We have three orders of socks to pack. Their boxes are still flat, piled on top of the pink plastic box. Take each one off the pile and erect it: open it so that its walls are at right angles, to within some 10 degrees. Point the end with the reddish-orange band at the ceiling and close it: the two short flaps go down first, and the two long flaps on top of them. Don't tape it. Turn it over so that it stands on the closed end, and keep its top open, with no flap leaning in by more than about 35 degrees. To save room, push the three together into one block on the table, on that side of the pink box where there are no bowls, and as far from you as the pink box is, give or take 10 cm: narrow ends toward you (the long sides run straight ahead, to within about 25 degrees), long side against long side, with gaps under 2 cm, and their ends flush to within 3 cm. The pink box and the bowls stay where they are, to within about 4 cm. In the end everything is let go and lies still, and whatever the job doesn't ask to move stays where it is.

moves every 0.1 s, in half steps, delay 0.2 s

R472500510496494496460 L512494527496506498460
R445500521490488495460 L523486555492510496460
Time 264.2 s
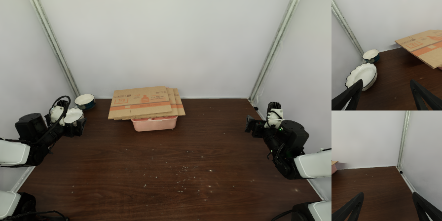C540 R601609370515510598599496485096 L398614375512521597597516484095

R426500530486484493460 L530480576490514495460
R418490541487482491460 L539476588492518494460
R422486544487484491460 L547486585488520493460
R426494542485484489467 L547498581485520491467
R424496544483482489484 L549500583483522491485
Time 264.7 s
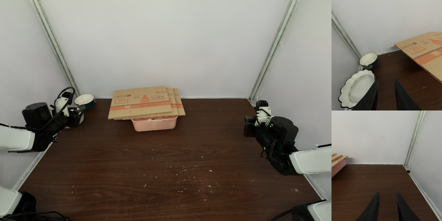C540 R590610372505517598600493496025 L400611386516524596597515480025

R422496544483482489495 L549502583485522491500
R422496544483480489500 L547504581485520491500
R416498545483478489500 L549508581485520491500
R415500547483474489500 L549512581485520489500
R415500547483474489500 L549510581485520489500
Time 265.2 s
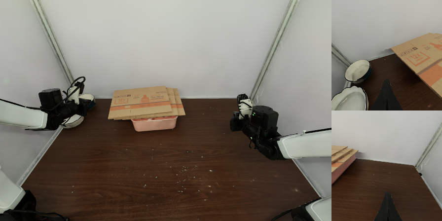C540 R576611380495527596599487509000 L406611403526530592595510469000

R413498547483470491500 L549514581485520489500
R411498547481468491500 L549516579485520491500
R412498545482468493500 L548518577485520491500
R411502547482466493500 L547530559490516493500
R409506547480462493500 L546542541492512492500
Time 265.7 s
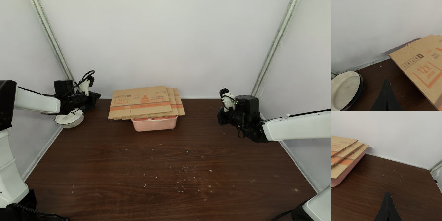C540 R562613389483539591595483525000 L411614420535535587592504461000

R420506543482466493500 L541542522494508494500
R420506545482462495500 L535524514498506496500
R419506547480460495500 L525496513502506496500
R428502540484464497500 L519474513506504496500
R432506546482462497500 L517472513508504496500
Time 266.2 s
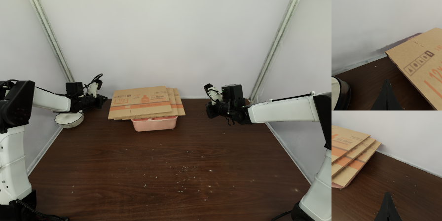C540 R549615398469550581589484544000 L416624426540541582590499457000

R436510546480460497500 L517476511506504496500
R446506539482466497500 L517478511506504498500
R450510545480462499500 L515480509506504498500
R456516543478460499500 L514488505
R464508538482466501500 L508498502
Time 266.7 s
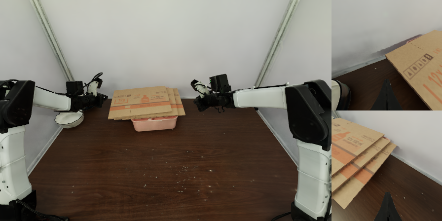C540 R537618408455559567577489562000 L416622427540539583590499457000

R470514536482466501500
R475518521480466501500
R472508530482466503500
R479508519484472503500
R484514503486480501500
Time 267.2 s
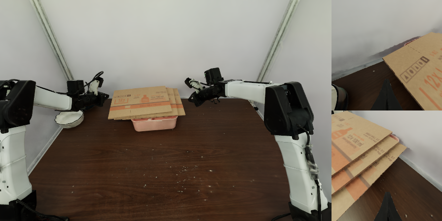C540 R531622419445565552565495576000 L418621427542538583589499455000

R486514493490486501500
R486512495494490502500
R484506503498492504500
R484502509500494504500
R483498511502494504500
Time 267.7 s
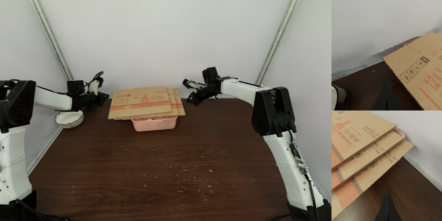C540 R530626421442569543559500580000 L418621428542537583589499455000

R485498511502494504500
R486494507502496504500
R488490505502496506500
R490486503502496506500
R490484503502496506500
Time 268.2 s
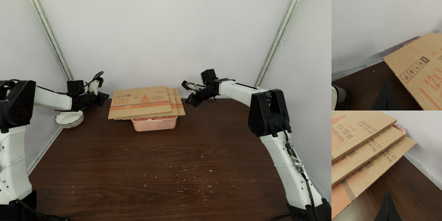C540 R530630423442569543559500581000 L418621428542537583589499455000

R490484503502496506500
R490484503502496506500
R490484505502496504500
R492486504
R496492502
R500504496
R502508494
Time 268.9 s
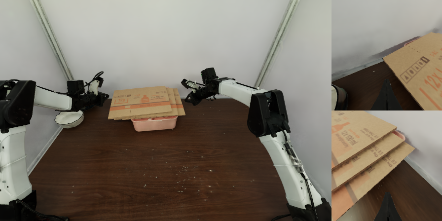C540 R528627424439567543558500581000 L418621428542537583589499455000

R502506496
R502506498
R502504498
R502504500
hold
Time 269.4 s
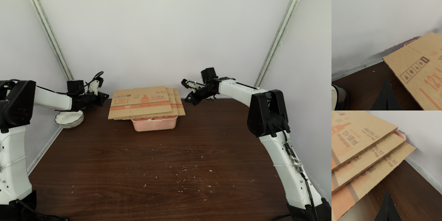C540 R528627423439567542558501582000 L418621428542537583589499455000

hold
L500502504
L500504508
L500504508
L500504504
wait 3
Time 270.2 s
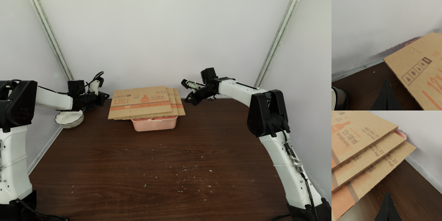C540 R528627423439568542557501582000 L418621429542537583589499455000

hold
L516500497500502500500
L532500494500506500500
L546500491500508500500
L559500489500510500500
L563500488500512500500
L561500487500512500500
L553500487500510500500
L549500487500510500500
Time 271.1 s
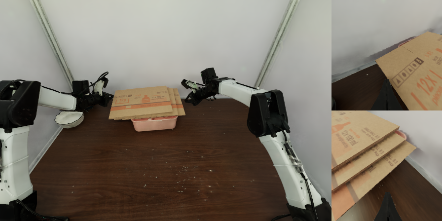C540 R528627423439568542557501582000 L425621428546537581587499451000

L545500489500508500500
L533500490500506500500
L530500492
L528500492500506500500
L531500490500506500500
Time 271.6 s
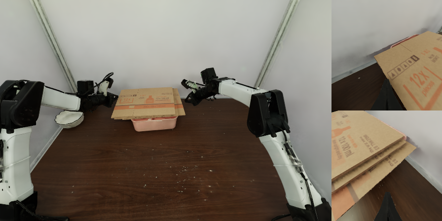C540 R528627423439568542557501582000 L432621426549537579585499447000

L533500490500508500500
L537500488500508500500
L531500490500506500500
L526500491
L520500493
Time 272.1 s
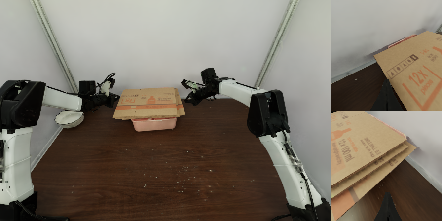C540 R528627423439568542557501582000 L434621426550537578584499446000

L516500493
L516500493
L516500493
L514500495
L512500495
L510500495
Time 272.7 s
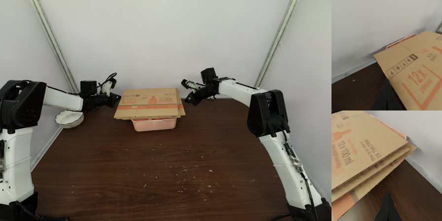C540 R528627423439568542557501582000 L436621425551537578584499445000

L504500496
hold
L494500498
L494500500
L494500498
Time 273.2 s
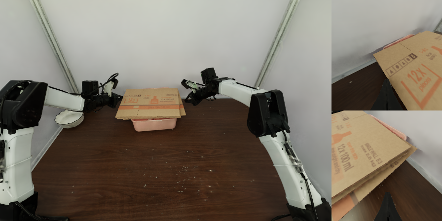C540 R528628423439568542558501582000 L438621425552537577583500444000

L494500498
L494500498
L494500498
L496500498
L496500498
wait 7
L497496490500502500500
L495496480
L495494474500504500500
L495484478
L495474484506506500500
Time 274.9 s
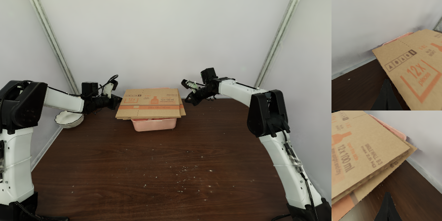C540 R528628423439568542558501582000 L438624422553539575583498444000

L495474486506506500500
L495480484506506500500
L497484484506504502500
L499486488506504502500
L500484496506502502500
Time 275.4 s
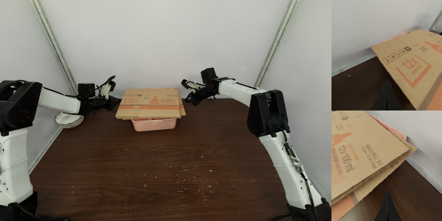C540 R528628423439568542558501582000 L436623418555539574581497442000

L500482500506502502500
L500484502
L500484502
L500484502
L500486502
L500490502
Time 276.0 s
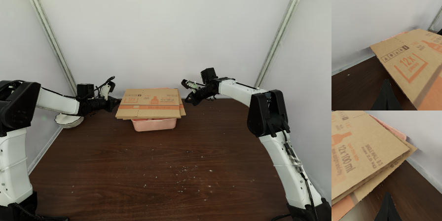C540 R528628423439568542558501582000 L437622417556538574581497441000

L500494502
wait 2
L500496504
L500492506
L500492506
L500492506
L500492506
L500492506
L500494504
hold
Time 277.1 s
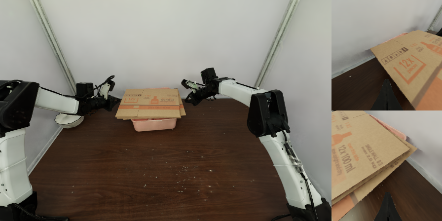C540 R528628423439568542558501582000 L437620418556537574580499440000

hold
hold
hold
hold
hold
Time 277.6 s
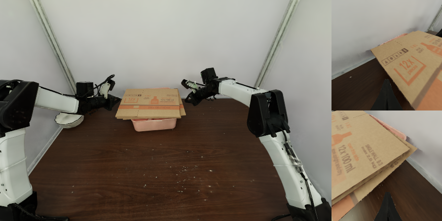C540 R528628423439568542558501582000 L437620418556538574580499440000

R503498474498506498500 L512498497500502500500
R507498450496512494500 L526500495500504500500
R512492427494516492500 L535500490500506500500
R502448434504518494500 L541502488500508500500
R490414467516514499500 L539502488500508500500
R488414493518510503500 L543504488500508500500
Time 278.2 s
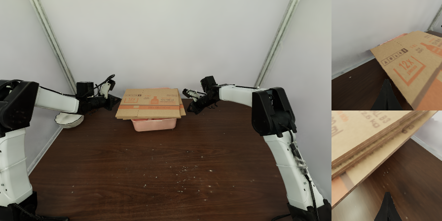C540 R532638413446576536561506579000 L438620418556538574580499440000

R492436508514508505500 L543504486500508500500
R498462506508506504500 L549504483500510500500
R500472502506504502500 L549506483500510500500
R500472502506502502500 L543506486500508500500
R498472500506502502500 L531506488
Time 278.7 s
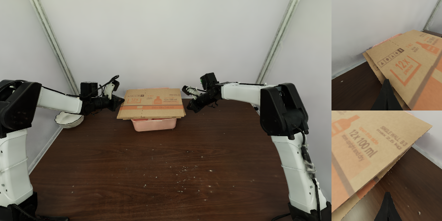C540 R530630411448574542564501576000 L444620416559538571577499436000

R498470500504502504500 L528506490
R498470500 L528506490500506500500
R496474502 L531506488
R496486500 L533506488500506500500
L531506488
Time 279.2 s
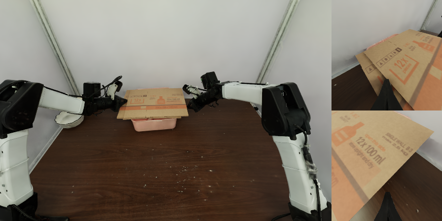C540 R531627411448573545566500576000 L448620415561538570575499434000

R498506498 L526506491
R498506498 L518506493
R498506498 L516506495
R498506498 L516506493
R498506498 L514506495
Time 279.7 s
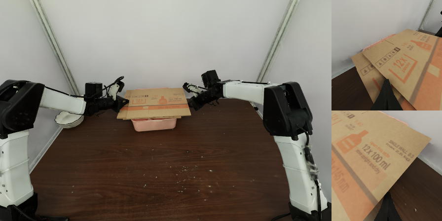C540 R531626411448572545566500575000 L450620414562538569574499433000

R498506498 L514506495
R498506498 L514506493
R498506498 L512506493
R496506498 L512506493
R496506498 L510508493
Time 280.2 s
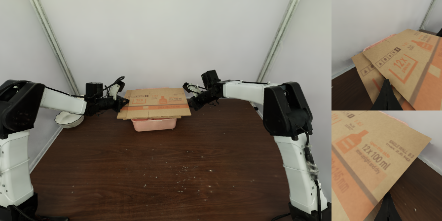C540 R531626411448572546566500575000 L450620414561537570575500434000

R496504498 L510508491
R496506496 L508510492
R496504496 L508510492
R496504498 L506512492
R496504498 L506512492
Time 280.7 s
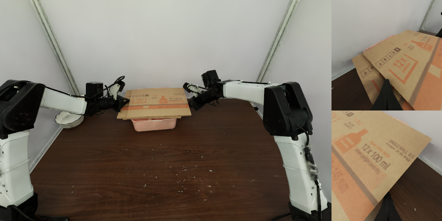C540 R531626411448572546566500575000 L450619414561536570575500434000

R496504498 L506510494
R496504496 L506510494
R494504496 L504508496
R494504496 L504508496
R494504496 L506508496
R496504496 L504508496
R496504498 L504506496
R496504498 L504506496
R496504498 L504506496
R496504498 L504506496
R490482497500488500500 L504506496
R486458497500480500500 L504506496
R473430489498492496500 L504506496
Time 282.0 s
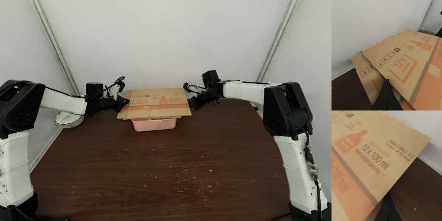C540 R531627411448573545566500575000 L450619414562537570575500434000

R461408482496508494500 L504506496
R446404471494522492500 L502504498
R434406464491532490500 L502504498
R436426466492530494500
R434452464494532496500 L500496500506494494500
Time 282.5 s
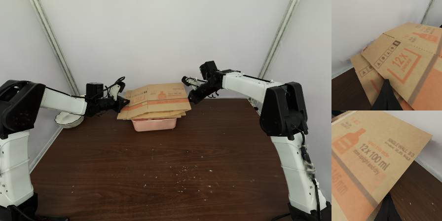C540 R529615411453576545568499573000 L451620413562537569574500433000

R465488476494542494500 L490492507512482491500
R500498500496552492500 L471488518515472489500
R521488521504550494500 L460478530518468491500
R521476523508538496500 L456468535523476487500
R517474521510528497500 L456460533525484485500
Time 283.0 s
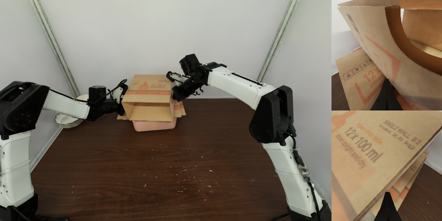C540 R510607402456577547575503566000 L457620409567532567571496430000

R513472519512522497500 L458454532529490484500
R511472519512518499500 L458458532525492487500
R507472520512514499500 L458460530523490489500
R503472518514512501500 L458462528520488491500
R499472518514512501500 L457462526518486493500
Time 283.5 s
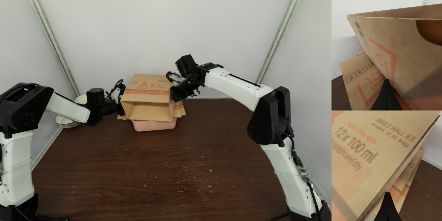C540 R509607401462578550581502559000 L456618410569522569571496430000

R495472518514512501500 L459462526518486495500
R491472517514512501500 L459462526518486495500
R495470520514510503500 L461462526518486495500
R499470522514510503500 L465462526518488495500
R501470522514508503500 L467462524516488497500
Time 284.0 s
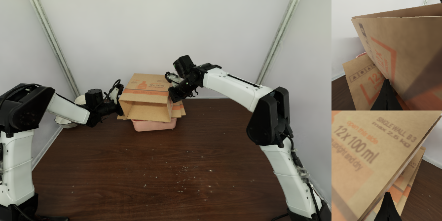C540 R508607400463578551582501557000 L455618410569518570571495430000

R501470524514508503500 L467464524516488497500
R501470524514508503500 L467464524516488497500
R501470524514508503500 L469466522514488497500
R505472524514508503500 L475472519512490499500
R509476524512508501500 L481482515506492500500
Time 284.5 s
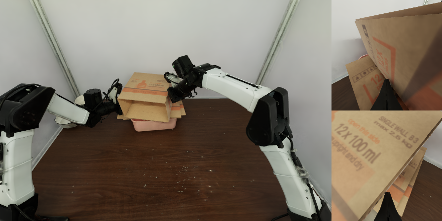C540 R507607400463577552582501557000 L454616411569515571572496431000

R513480519508508500500 L485490511504492500500
R515488511504506500500 L488494509502494500500
R514494507 L488496509500494502500
R516506501498504496500 L490500507498494502500
R516510499496504496500 L490502507
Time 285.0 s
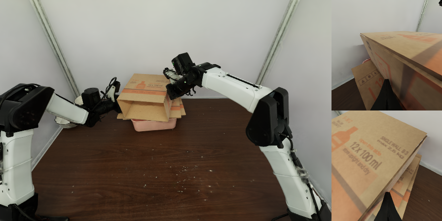C540 R505603403462572557583500556000 L452613412568511572573499432000

R514510497496502496500 L492502504
R512508495 L494500504
R508510494
R508510494
R508508494 L500496500
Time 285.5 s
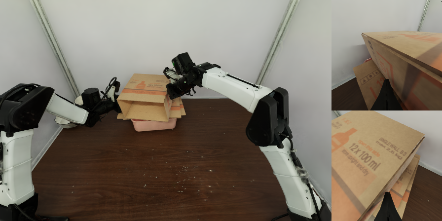C540 R505603403462572558583499555000 L452613413567512574574499433000

R506508494 L500492500
R504504496 L500490500
L502490500
R500494500 L502490500
R500492502 L502490500
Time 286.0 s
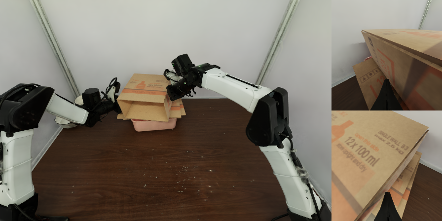C540 R506605402463574556583499555000 L452614413566513574575498433000

R500492502 L500492502
R500492502 L500494502
R500492502
R500492502
R498492500
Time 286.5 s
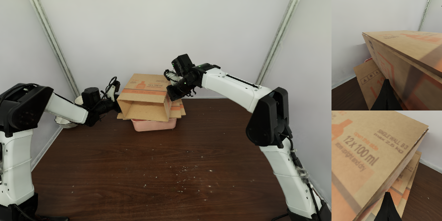C540 R506605402464574556583499555000 L452613413566512574575498433000

R498492500
R498492500 L478486493
R498492500 L455470489
R506492500 L442460465
R512492499 L443464441
R518494497 L462488426492506500500
R533496488500506500500 L477510415490512501500
R547498479500512500500 L481524409488514501500
